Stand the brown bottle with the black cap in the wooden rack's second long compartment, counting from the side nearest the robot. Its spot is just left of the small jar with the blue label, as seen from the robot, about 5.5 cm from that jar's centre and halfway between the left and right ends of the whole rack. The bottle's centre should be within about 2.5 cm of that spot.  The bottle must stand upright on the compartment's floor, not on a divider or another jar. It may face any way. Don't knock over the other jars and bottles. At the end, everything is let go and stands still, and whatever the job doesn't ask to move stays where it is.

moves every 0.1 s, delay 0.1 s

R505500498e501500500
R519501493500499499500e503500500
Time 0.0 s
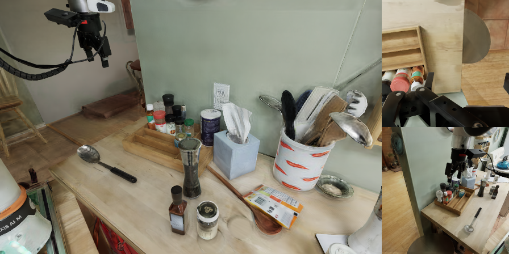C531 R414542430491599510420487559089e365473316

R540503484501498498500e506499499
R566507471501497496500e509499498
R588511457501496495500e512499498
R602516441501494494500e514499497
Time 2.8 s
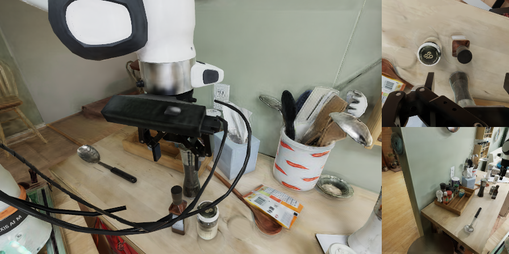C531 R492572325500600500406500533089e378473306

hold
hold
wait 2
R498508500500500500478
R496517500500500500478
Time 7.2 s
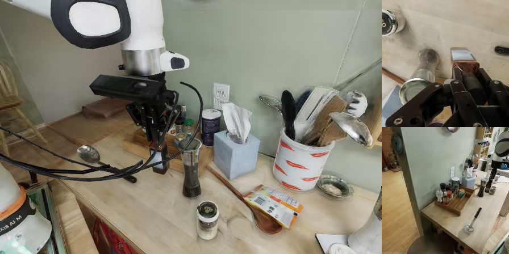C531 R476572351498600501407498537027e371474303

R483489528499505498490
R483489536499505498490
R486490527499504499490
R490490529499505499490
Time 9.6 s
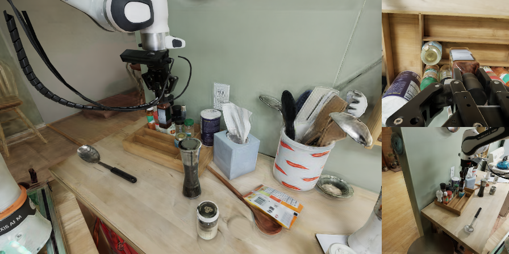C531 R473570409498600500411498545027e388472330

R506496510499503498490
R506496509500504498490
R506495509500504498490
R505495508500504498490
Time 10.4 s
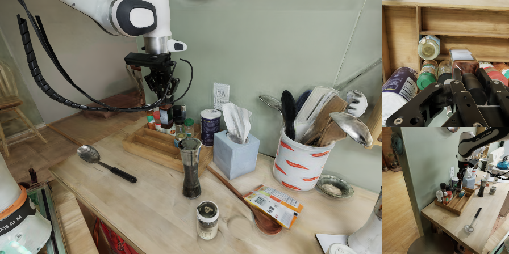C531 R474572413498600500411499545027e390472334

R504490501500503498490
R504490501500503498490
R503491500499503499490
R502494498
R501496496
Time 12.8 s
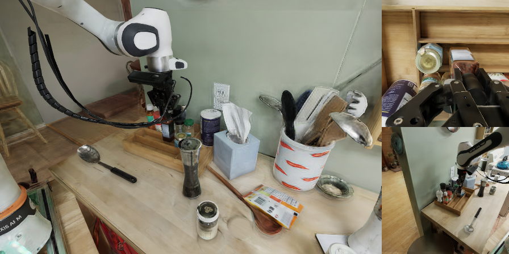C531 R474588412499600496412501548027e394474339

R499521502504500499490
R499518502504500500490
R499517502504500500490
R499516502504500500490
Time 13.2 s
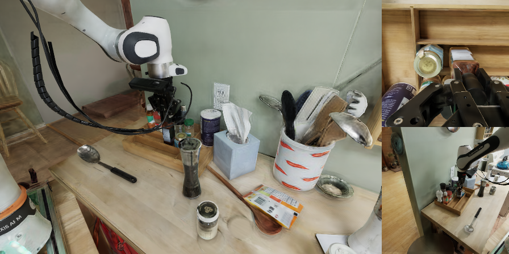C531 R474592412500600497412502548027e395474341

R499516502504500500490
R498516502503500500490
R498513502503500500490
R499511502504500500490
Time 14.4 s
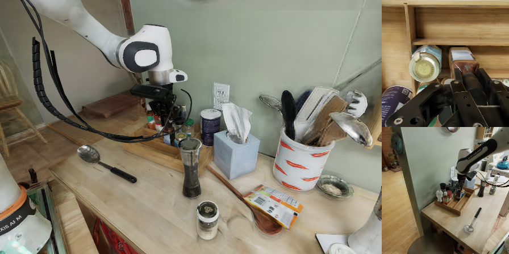C531 R474597412500600499412500548027e396475342

hold
hold
hold
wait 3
R498501500500500500524
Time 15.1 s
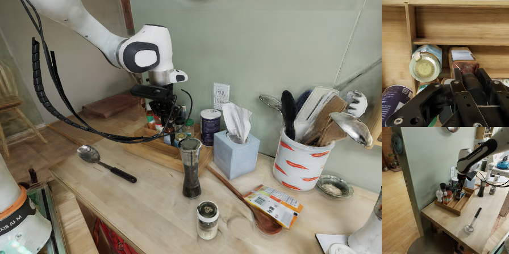C531 R475597412500600500412500548027e396475342

R499501500500500500524
R499501500500500500524
R498500500499500500516
R499499500499500501507
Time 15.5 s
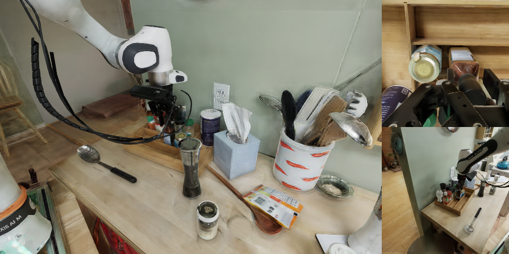C531 R474598412500600500412500548047e396475342

R500498500
R501498499
R501498499
R500498500
R500498500
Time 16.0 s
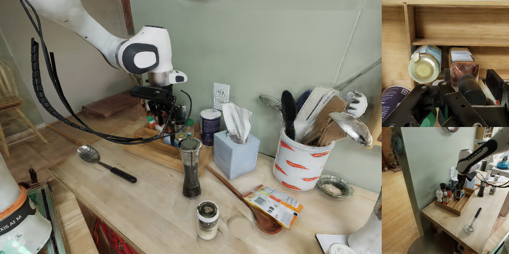C531 R474598412500600500412500548051e396475342

R500498500
R500498501
R501489501500500500510
R501481501500500500510
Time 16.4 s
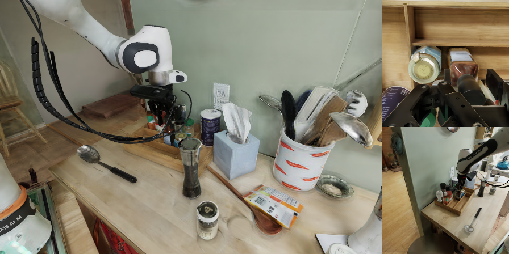C531 R474597412500600500412500548051e396475342

R500463500500500500523
R499447499500500499515
R499439498500500499527
R499438496500500498517
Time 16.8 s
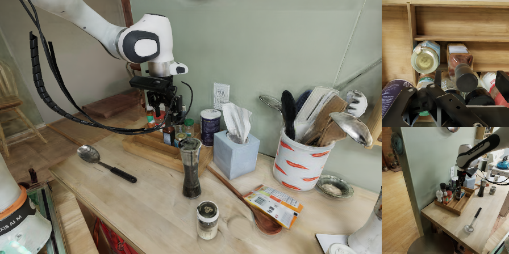C531 R474588413498600500412498547074e394474340

R500457495499501498513
R500477495499501498506
R501493495498501498500
R502502496498501498500
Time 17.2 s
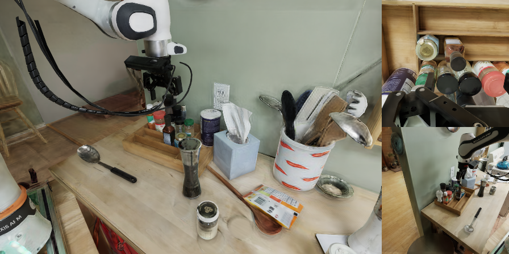C531 R474574413498600502412497547089e390472334

R502503496497501498500
R502503496498501498500
R502503497498501498500
R501503498
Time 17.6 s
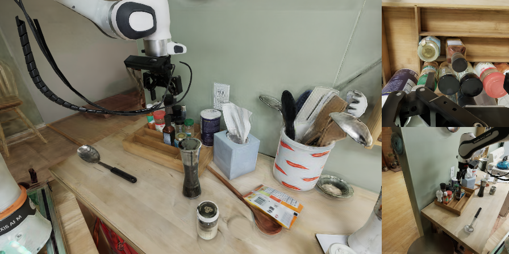C531 R474574412499600500412499547088e390472334

R500502499
R500502500
hold
hold
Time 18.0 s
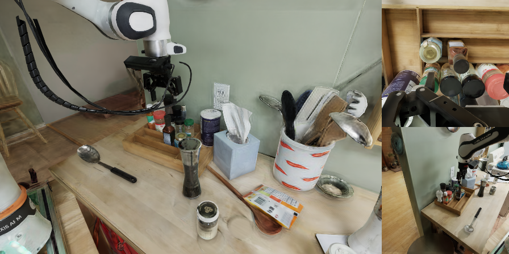C531 R474575412500600499412500548088e390472334

hold
hold
hold
hold
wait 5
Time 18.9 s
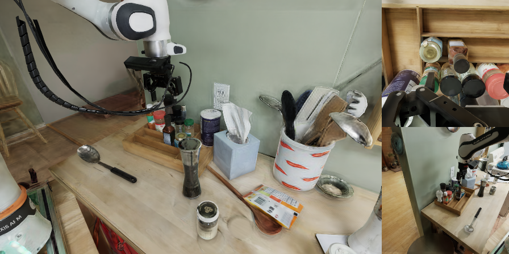C531 R474575412500600500412500548088e390472334

hold
hold
hold
hold
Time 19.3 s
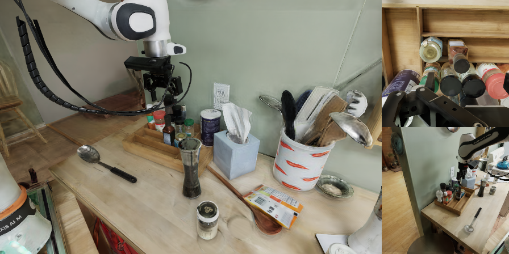C531 R474575412500600500412500548088e390472334

done
